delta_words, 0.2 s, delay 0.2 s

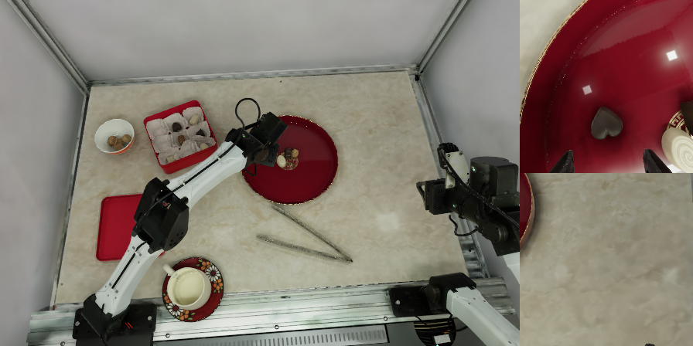R 397 720 280, -10 78 62, 99 1 15, 44. L 4 888 454, 11 89 44, 97 1 -26, 48. Camera 927, 0 92 40, 100 0 0

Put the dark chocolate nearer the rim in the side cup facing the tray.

R right 0 close 1 L right 5 down 17 away 16 tipaway 1 tipright 1 open 1
